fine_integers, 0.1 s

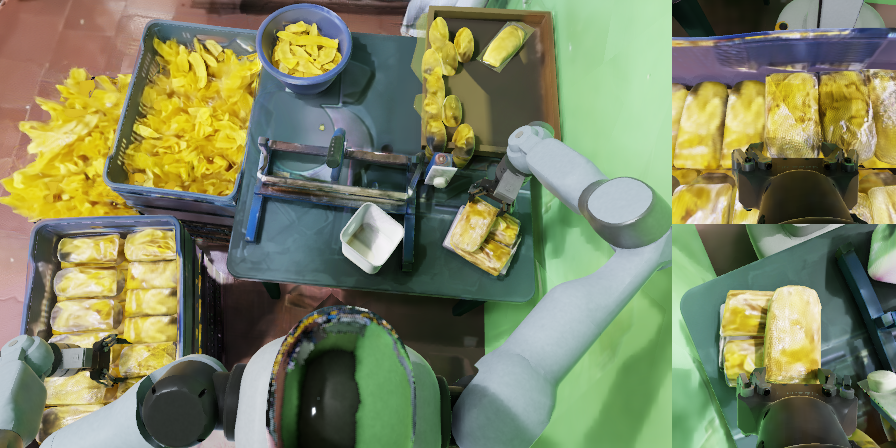R 484 -362 82, -11 6 -99, 43 90 0, 73. L 46 546 -43, 4 -35 -94, -99 -12 0, 84. Camera 47 9 1297, 29 1 -96, 6 -100 1
48393,-36223,8239,-6710,-29468,-462,7287,4575,54575,-4261,21498,-19097,3879,8416

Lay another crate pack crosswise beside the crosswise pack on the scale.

48470,-36153,7935,-6686,-29498,-444,3323,4529,54384,-4917,21518,-19083,3838,8358
